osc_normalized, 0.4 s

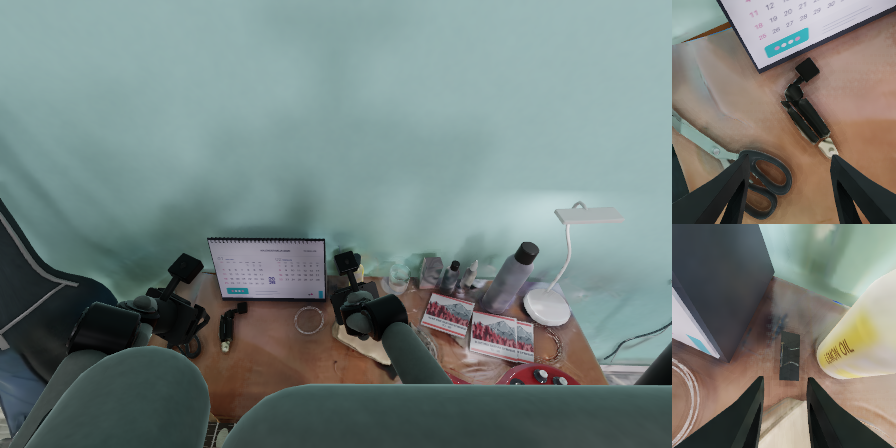R 483 40 30, 61 24 -75, 37 -93 0, 26. L 388 342 119, 48 -19 -85, -42 -90 -4, 51. Base. Camera 63 61 714, 69 0 -72, 0 -100 0

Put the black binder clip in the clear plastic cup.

[0.052, -0.006, 0.004, -0.009, -0.017, -0.002, 0.43, 0.010, 0.077, 0.099, 0.059, 0.071, -0.260, -0.15, 0.000, 0.000, 0.000]
